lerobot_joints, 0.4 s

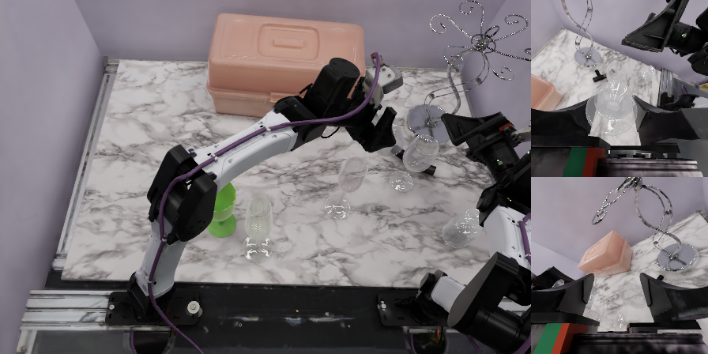R joints -32 63 32 31 -43 40, 345 -360 262, 98 19 -1, 14 -74 -65, 91. L joints -49 117 106 -10 26 -5, 326 -190 265, 22 -92 -32, -93 -30 22, 68. Camera -170 86 936, 49 -3 -87, 0 -100 3
{"right_j1.pos": -32.0, "right_j2.pos": 62.6, "right_j3.pos": 31.8, "right_j4.pos": 30.7, "right_j5.pos": -43.0, "right_j6.pos": 40.4, "right_grip.pos": 99, "left_j1.pos": -49.4, "left_j2.pos": 116.6, "left_j3.pos": 105.5, "left_j4.pos": -9.6, "left_j5.pos": 26.1, "left_j6.pos": -4.9, "left_grip.pos": 74}

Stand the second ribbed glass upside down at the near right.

{"right_j1.pos": -39.8, "right_j2.pos": 82.1, "right_j3.pos": 38.9, "right_j4.pos": 40.5, "right_j5.pos": -54.9, "right_j6.pos": 4.0, "right_grip.pos": 56, "left_j1.pos": -65.2, "left_j2.pos": 124.7, "left_j3.pos": 120.9, "left_j4.pos": -29.7, "left_j5.pos": 7.4, "left_j6.pos": 9.3, "left_grip.pos": 29}
